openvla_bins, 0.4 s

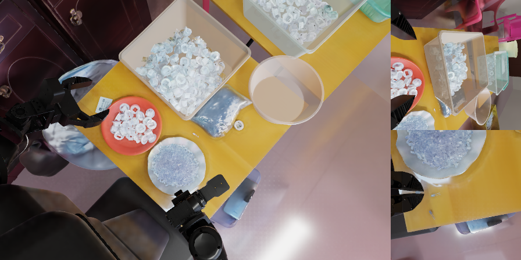R -23 234 999, -2 17 99, 57 81 -13, 4. L -261 -97 910, 68 -32 66, 53 83 -14, 94. Camera 1071, 0 -18 -98

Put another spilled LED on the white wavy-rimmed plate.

106 69 133 140 111 90 0 128 128 128 128 128 128 255
